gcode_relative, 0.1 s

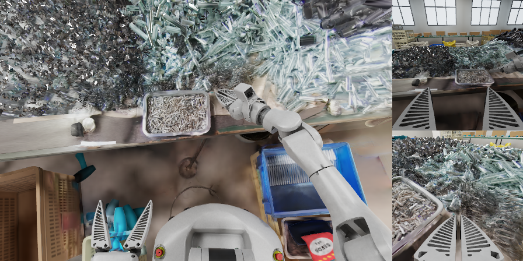R 765 15 -7, 60 55 -58, 67 -74 -1, 8. L 340 274 185, 93 4 -36, 4 -100 -1, 119. Camera 360 75 796, 30 3 -95, 3 -100 -2

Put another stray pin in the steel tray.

T1 G91 G1 X0.4 Y0.3 Z-0.5 A0.0 B0.0 C0.0 S8.3
